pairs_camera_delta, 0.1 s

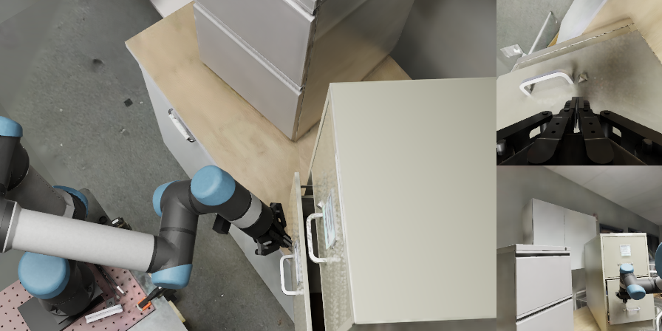R 82 170 1395, 55 47 69, 30 -88 36, 1. Camera 1645, 0 -38 -93

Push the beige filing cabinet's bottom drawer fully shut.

position x=+28 y=-1 z=+0 rotation rx=-0.1 ry=+0.3 rz=+0.1 grip=-1
